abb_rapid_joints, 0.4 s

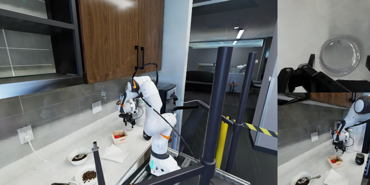R joints -14 30 -12 -120 9 148 52, 521 -258 28, -1 0 -100, 100 8 -1, 84. Camera -380 715 771, 60 -76 -25, -79 -62 0
MoveAbsJ [-14.3,29.6,-11.8,-119.7,9.0,147.9,52.0], vmax, fine, tool0;
g_MoveTo 83.6;

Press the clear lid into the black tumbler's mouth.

MoveAbsJ [-14.9,31.0,-11.2,-119.3,9.8,149.1,51.4], vmax, fine, tool0;
